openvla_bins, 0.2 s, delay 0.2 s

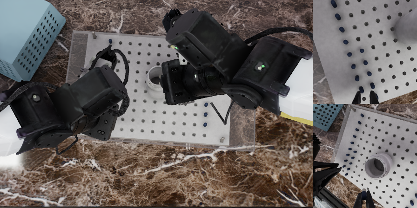R 18 -37 760, -49 4 87, 86 -17 49, 5. L -100 13 826, 22 -5 97, 93 31 -19, 13. Camera 875, -1 -27 -96

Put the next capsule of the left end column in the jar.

129 127 132 127 130 129 4 128 129 129 127 128 128 36
